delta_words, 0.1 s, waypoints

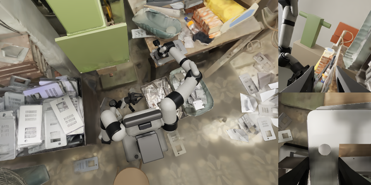R 146 1223 653, -19 96 21, 89 8 45, 39. L 14 1251 332, 92 -32 23, 38 88 -28, 30. Camera 1302, 0 96 28, 100 0 0

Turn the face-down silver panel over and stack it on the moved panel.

R left 7 down 18 away 17 tipnear 1 cw 3 tipright 5 close 39 L up 1 tipaway 0 open 1
